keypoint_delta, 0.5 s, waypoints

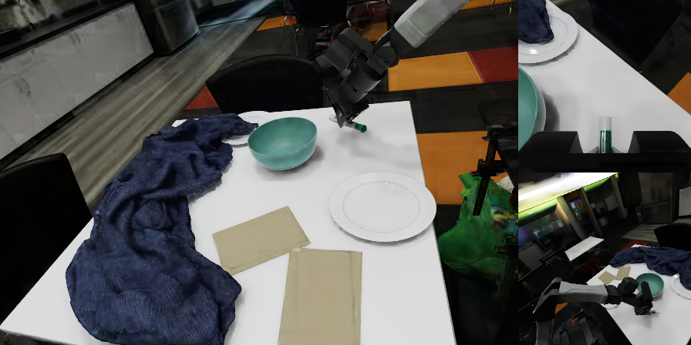R 120 434 735, -35 70 62, 85 -5 53, 14. Camera 470, -13 59 80, 97 22 0

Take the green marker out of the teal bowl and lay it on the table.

R501526499502493508477495493
